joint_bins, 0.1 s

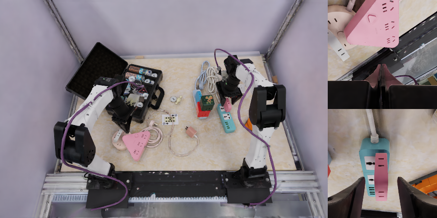R joints 6 118 95 -63 -1 -5, 371 -267 76, 5 3 -100, 18 -98 -2, 50. L joints -14 89 74 -81 18 17, 194 213 157, -18 -29 -94, -47 -81 34, 0. Camera -173 22 982, 49 3 -87, 0 -100 -4

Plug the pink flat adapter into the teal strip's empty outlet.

127 119 126 126 128 127 145 128 128 128 128 128 128 0
